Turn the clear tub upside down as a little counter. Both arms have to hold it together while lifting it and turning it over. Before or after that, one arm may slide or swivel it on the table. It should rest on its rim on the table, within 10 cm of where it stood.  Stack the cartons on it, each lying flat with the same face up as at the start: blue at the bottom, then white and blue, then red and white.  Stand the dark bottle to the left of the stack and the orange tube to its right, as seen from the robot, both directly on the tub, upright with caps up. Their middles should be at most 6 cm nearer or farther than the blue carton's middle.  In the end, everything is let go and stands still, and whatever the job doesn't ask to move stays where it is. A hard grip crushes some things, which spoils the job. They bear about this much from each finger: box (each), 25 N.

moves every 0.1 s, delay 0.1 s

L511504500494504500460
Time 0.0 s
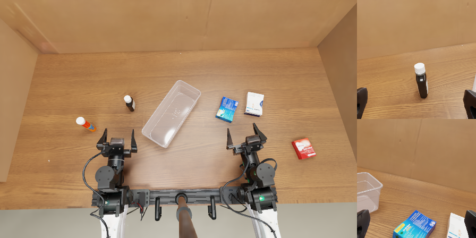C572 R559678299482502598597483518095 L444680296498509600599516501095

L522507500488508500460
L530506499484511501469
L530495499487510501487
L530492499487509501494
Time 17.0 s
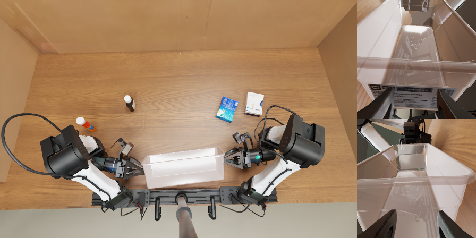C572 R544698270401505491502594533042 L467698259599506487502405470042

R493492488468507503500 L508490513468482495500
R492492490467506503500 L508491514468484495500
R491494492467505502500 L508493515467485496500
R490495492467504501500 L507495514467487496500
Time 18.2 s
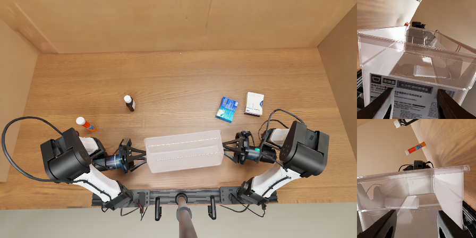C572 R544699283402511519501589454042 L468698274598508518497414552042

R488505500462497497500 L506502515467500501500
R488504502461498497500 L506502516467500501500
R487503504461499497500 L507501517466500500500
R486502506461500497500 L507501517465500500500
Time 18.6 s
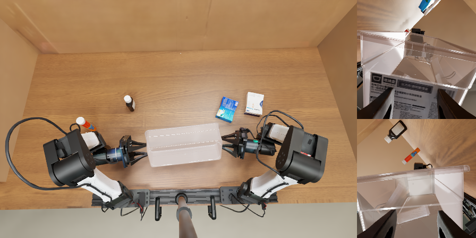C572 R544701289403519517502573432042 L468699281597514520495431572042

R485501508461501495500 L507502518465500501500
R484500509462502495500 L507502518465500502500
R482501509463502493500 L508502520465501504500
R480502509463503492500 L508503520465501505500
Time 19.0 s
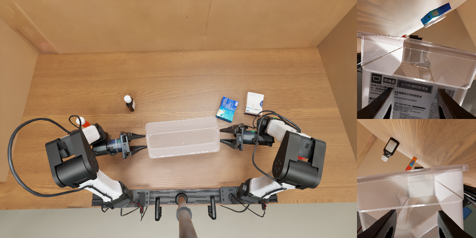C572 R543701296405529513503550414042 L466701290596520519492454588042

R477505509466502489500 L509505520467501508500
R474505508469502488500 L511507520469501510500
R471507507474502486500 L513509519472502513500
R468507506478502486500 L515510519474503514500
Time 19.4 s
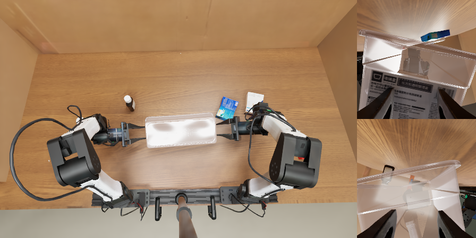C572 R541707304414551506505519402042 L464704301592538514493481598042

R464504506482501486500 L518509518478504516500
R460499507486501487500 L521509518482504517500
R463498503491499496500 L523512508486504509500
R465500496495497505500 L526512500490504500500
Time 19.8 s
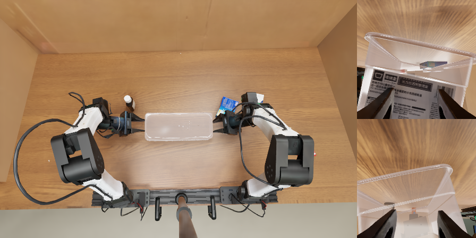C572 R539712308432573501502503400042 L461708309580559507496494600042

R467500492497495512500 L528509494493504493500
R467498490498494514500 L529503496497504490500
R478498490499495510500 L521499496499503492500
R488500490499496506500 L513498496499503495500
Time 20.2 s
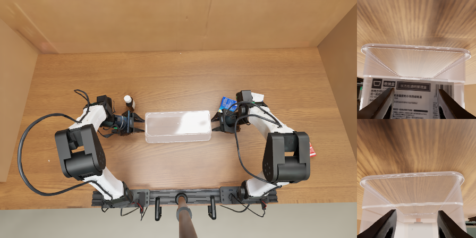C572 R538715310436577501500501400042 L461714309575566503495501600042

R498503491499497501500 L506498497500503498500
R507506493499499496500 L498501498500502502500
R511499494500499497500 L493494498
R515492495500499497500 L489486499
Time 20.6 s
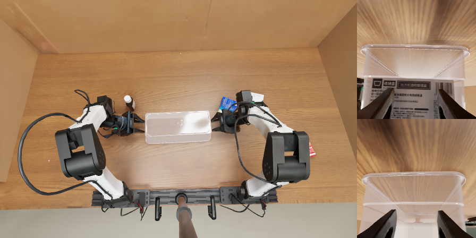C572 R538715309436577499500499400042 L461715307574567500496503600042

R516477499502499497500 L487472503502502501500
R517462507505499498500 L485460509505501501500
R513468510508500498500 L488468510507501502500
R510481510509500498500 L491480510509501503500
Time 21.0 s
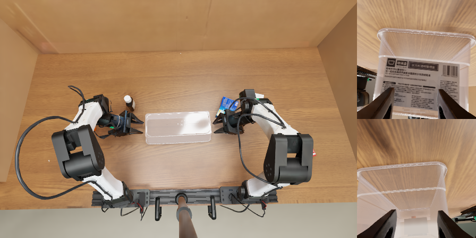C572 R541709307436577495501494400042 L459708306575566497497508600042

R508493504506500498500 L494490506506501502500
R507496503504500498500 L495493505504501502500
R507496503504500498500 L495493505504500502500
R507496503504500498500 L495493505504500502500
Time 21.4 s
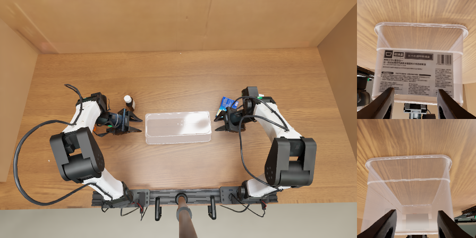C572 R541707308436577497502498400042 L458706307575566498498505600042

R506496502503500498500 L496494504504500502500
R505498501502500498500 L497495503503500501500
R503500501 L498496502
R502501501
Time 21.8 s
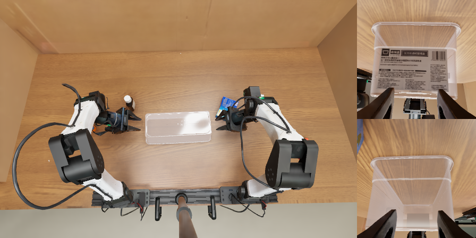C572 R542706309437578499502500400042 L457704308574567500498502600042

hold
hold
hold
hold
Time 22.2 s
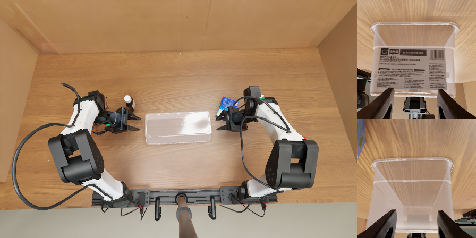C572 R543706309438578499502501400042 L457704308574567501498501600042

R500504502502493496540 L496498504503505507540
R500509504503486492540 L491495508506509513540
R502512508505480489531 L489494512508512519531
R503518507505477487514 L491495512509514521514
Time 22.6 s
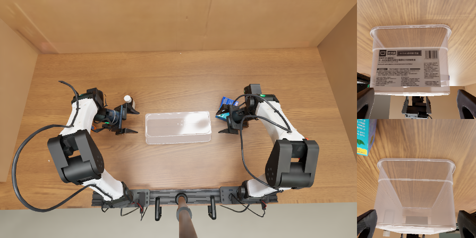C572 R544705311442582498510505401088 L454702311567574500503497600089

R506518508506477487506 L492496512508514522506
R509515511507477486500 L491496512508513522500
R511513512507477486500 L490497513507513522500
R511513513507477486500 L490496513507513523500
